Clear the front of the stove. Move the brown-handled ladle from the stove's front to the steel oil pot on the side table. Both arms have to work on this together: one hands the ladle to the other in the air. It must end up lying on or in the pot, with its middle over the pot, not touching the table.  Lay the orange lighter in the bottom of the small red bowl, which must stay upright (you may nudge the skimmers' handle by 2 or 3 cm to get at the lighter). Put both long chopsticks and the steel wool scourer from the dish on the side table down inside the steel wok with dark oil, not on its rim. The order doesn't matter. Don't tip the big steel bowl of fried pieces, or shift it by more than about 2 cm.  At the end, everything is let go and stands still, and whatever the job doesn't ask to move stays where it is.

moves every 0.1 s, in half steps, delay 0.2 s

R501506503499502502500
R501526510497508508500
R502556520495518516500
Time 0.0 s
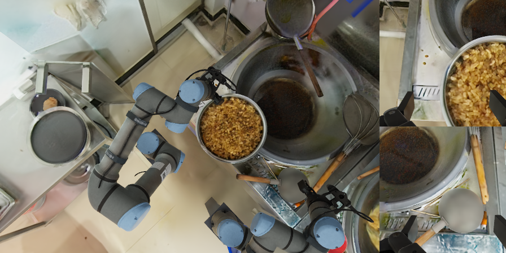C579 R630744228535588533569500427088 L529744336532589532570500429088

R502588527494528525500
R502610532492538528500
R498628529490546531500
R493638526484550533500
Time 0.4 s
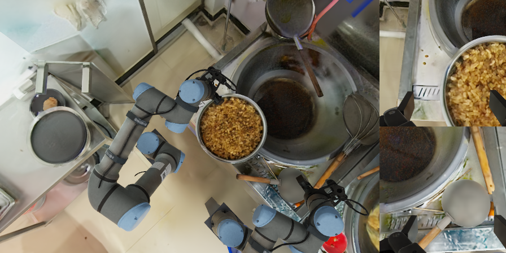C579 R630755232529592526559504419088 L529744336532589532570500429088

R487646518482554533500
R483646508481556531500
R479642499479556527500
R478632494479554522500
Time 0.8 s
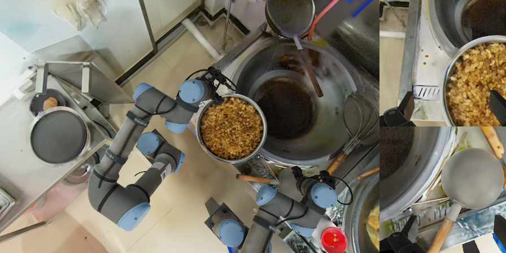C579 R629780236515598510529505404088 L529744336532589532570500429088

R476616490478548520500
R476596485482540514500
R480572487484530511500
R487546490490520505500
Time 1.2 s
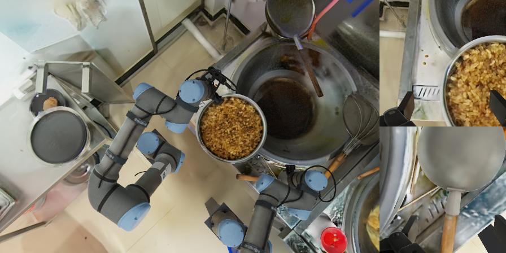C579 R625803235501600494497494400088 L529744336532589532570500429088

R495520497496510502500
R498506499
hold
hold
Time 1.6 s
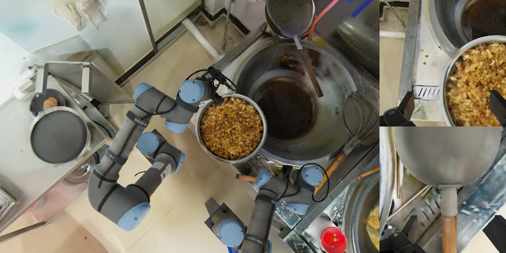C579 R623811233497599488485488402088 L529744336532589532570500429088

hold
R502512501
R503540502504500500500
R504576500510500499500
R502600497515500498500
R499602490514500497500
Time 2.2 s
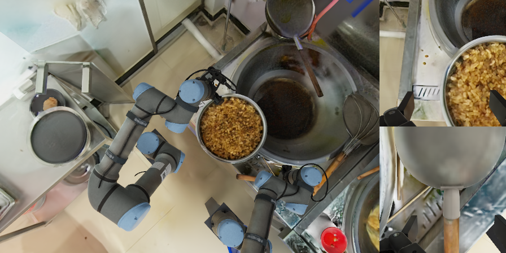C579 R623815233497599490485490402088 L529744336532589532570500429088

R497586486514500497500
R498556487508500498500
R500526493
R501506498
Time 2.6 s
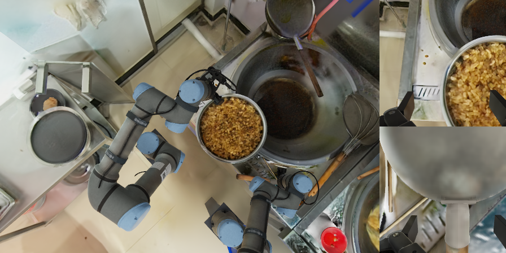C579 R623832232499600499485499401088 L529744336532589532570500429088

hold
hold
hold
R500500500500500500460
R500500500500500500460
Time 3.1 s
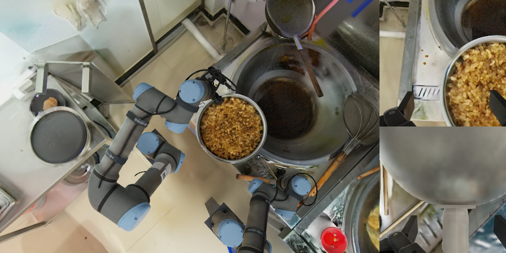C579 R623834231499600500485500401088 L529744336532589532570500429088

R500500500500500500460
R500500500500500500460
R500500500500500500460
R500500500500500500460 L501500498
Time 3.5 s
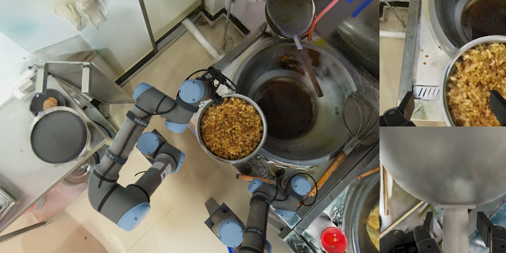C579 R623834231499600500485500401049 L529744336532589532570500429088

R500500500500500500470
R500500500500500500470
R500484500502500508470 L510490492503512502500
R501468498502500515490 L522480480507526504500
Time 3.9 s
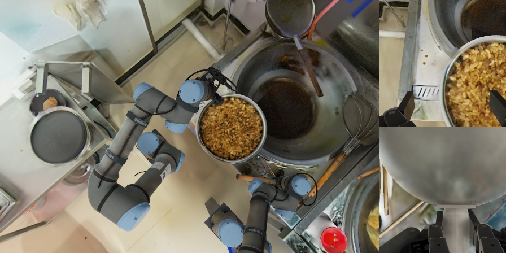C579 R623834231499600500485500401030 L529744335533589532570500429088

R507444500505500529490 L537466464510536504500
R509432501507500535490 L546460456510536504500
R513426501508500540490 L549458451510534504500
R514428500506500539490 L548458452509534505500
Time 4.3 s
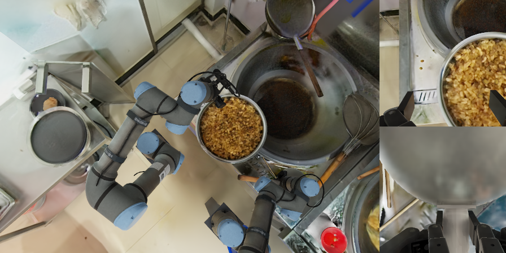C579 R623827231487599502485500401030 L534740331536588531558505419088

R520432498507500542490 L546460453509534505500
R522434499507500542490 L546460456509536505500
R524438499507500542490 L543462456511536505500
R527440498506500539490 L542462458510536504500
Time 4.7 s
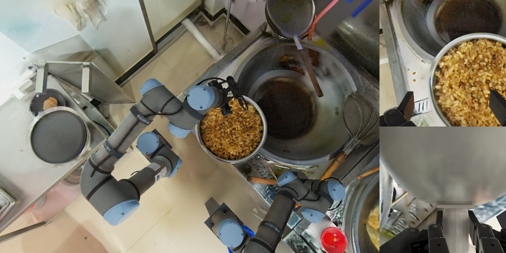C579 R626815230461592506485500401030 L542733323540588528539511409088

R530444497506500539490 L541464457510534504500
R531446496506500539490 L541464460509534505500
R533452497507500542490 L539466460510534506500
R535456496507500542490 L538466462510536506500
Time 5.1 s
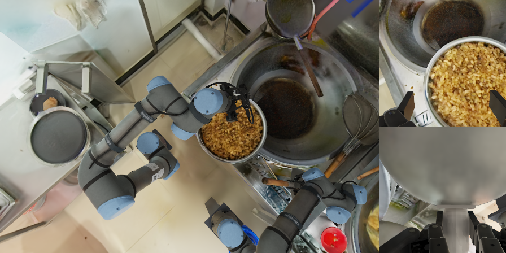C579 R631804230439579509485500401030 L550726315543587524518518403088

R540462496508500540490 L535470463510536504500
R541464495506500539490 L535470465510536504500
R516440505506510525490 L549456451510534504500
R488414516503518511490 L563442436509534505500
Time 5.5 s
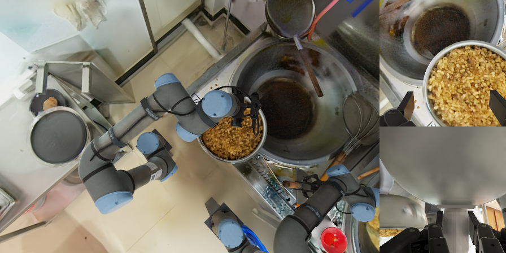C579 R637796229421560512485500401030 L557720308545587519495524403088

R456414529500530500490 L569438430509534505500
R446434537498538499490 L562446437509534505500
R451462533500532500490 L545462455507526504500
R468472525500522500490 L529474468505518503500
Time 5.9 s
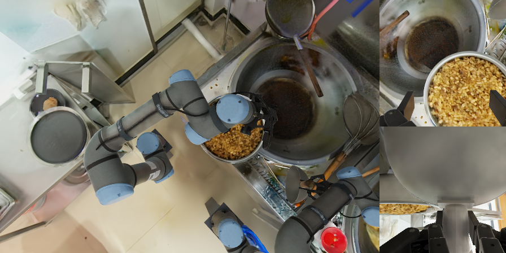C579 R635783232418553523472500404030 L568710298546587514474529408088

R479482515500514500490 L520484479503512502500
R479480515500514500490 L520482479503512502500
R479480515501514498490 L520482479503512502500
R481482516501514498490 L519482481503512502500
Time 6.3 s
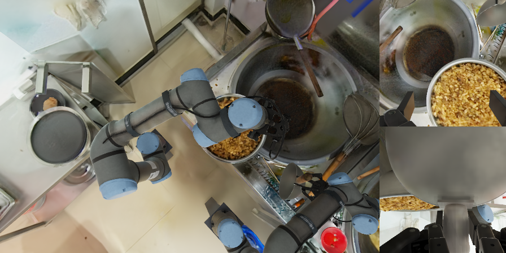C579 R628779236423553535458500409030 L574705292546588512462531413088

R479482515500516500490 L519484481504512500500
R479482515500514500490 L520484479502512501500
R479480515500514500490 L520484479502512501500
R479482515500514500490 L520482479502512501500
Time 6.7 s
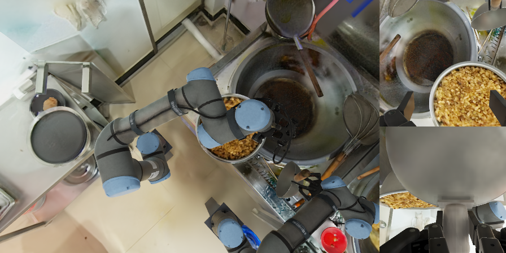C579 R625776239426553542450500413030 L577702288547588510456533417088

R479482515500516500490 L520482479504512500500
R479482515500514500490 L518482478503512502500
R479482515501514498490 L520484479503512502500
R479482515500514500490 L520484479503512502500
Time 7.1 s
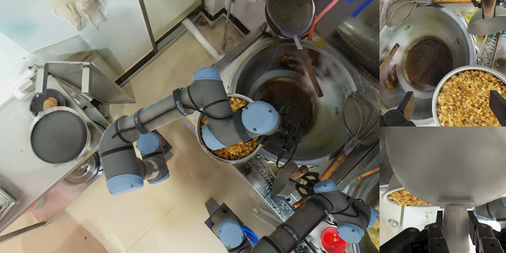C579 R621773241431553549442500418030 L581699285547588508450534421088

R479482515500516500490 L521484478503512502500
R479480515500514500490 L518482478503512502500
R479480515501514498490 L520482479503512502500
R479482515500514500490 L519482481503512502500
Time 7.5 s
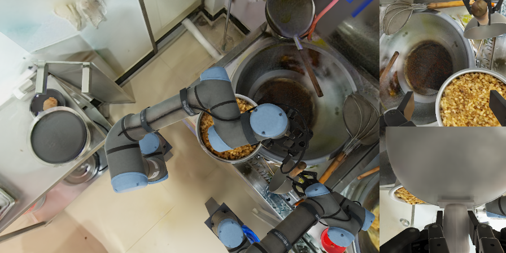C579 R617770244435553555435500424030 L584696281546588507443535425088

R479482515500516500490 L520484479503512502500
R479482515500514500490 L519484481503512502500
R480482513501514498490 L519484481502510501500
R483484513500512500490 L518484483502510501500
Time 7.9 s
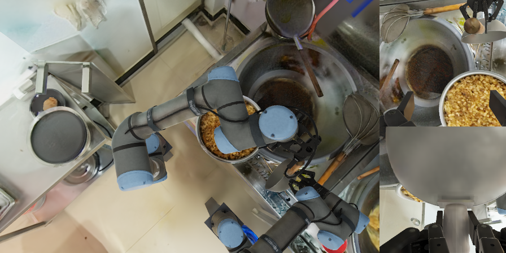C579 R614767247441553561428500430030 L588693278546589505438536431088

R484486511500512500490 L515488483502508501500
R484486511502510501490 L512490484502508501500
R485488509502508501490 L511490486502508501500
R488488509500508500490 L510490487502508501500
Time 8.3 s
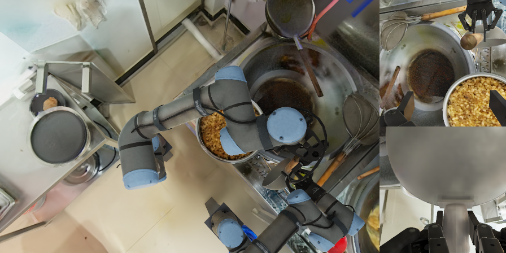C579 R611764249446553565423500436030 L591690275545589504433536435088

R494492506 L508494491
R492492505 L507496493502504501500
R492492505501504498490 L507494493502504501500
R491492506 L508492491502506501500
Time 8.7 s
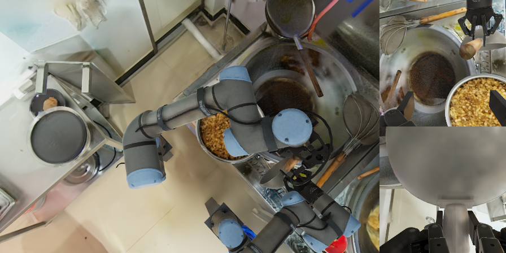C579 R609763250449553567420500440030 L593689273545589503431537438088

R492494505500506500490 L507494493502506501500
R494494506500504500490 L505496491502506501500
R492492505500506500490 L505496491
R495494504 L504496493500504500500
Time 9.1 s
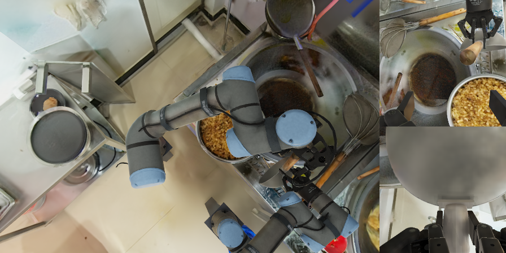C579 R607762251451553569419500442030 L594687272545590502429537441088

R493494503500504500490 L506496494500504500500
R495496504 L504496493
R493496503 L505496496502504501500
R496496502500502500490 L503498495
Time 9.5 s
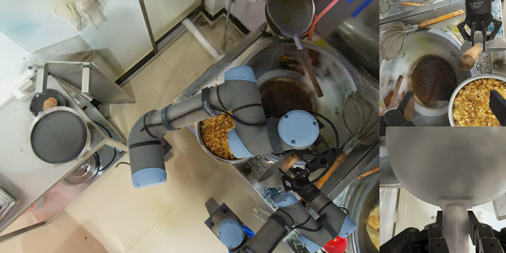C579 R607761252453553570417500444030 L595687271545590501427537443088

R496494502 L505498496
R496494502500504500490 L503498495500502500500
R496496502 L503498495
R496496502501504498490 L502498497502504501500
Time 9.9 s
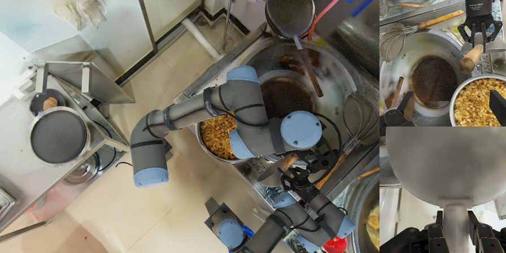C579 R606760252453553571416499445030 L595686270544590501426537444088

R496496502 L503496495
R495496504 L503496495
R495496504500502500490 L503498495500504500500
R495496504 L502498497
